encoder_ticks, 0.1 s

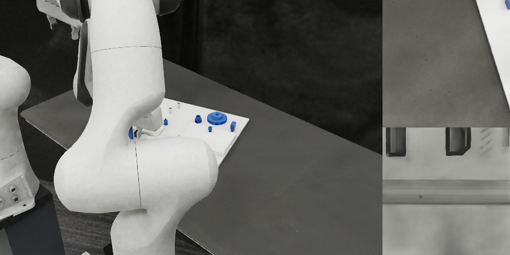R joints 50 32 1 -124 -1 156 80, 349 184 47, 0 0 -100, 28 -96 0, 36. L joints 10 -31 13 -154 10 121 62, 324 400 305, -5 1 -100, -2 -100 -1, 78. Camera -382 -705 840, 62 55 -57, 66 -75 0
2620,2412,2054,637,2042,3827,2959,36,2164,1691,2201,296,2162,3423,2758,78

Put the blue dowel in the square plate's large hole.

2621,2409,2054,632,2042,3827,2959,35,2164,1691,2201,296,2162,3423,2758,78
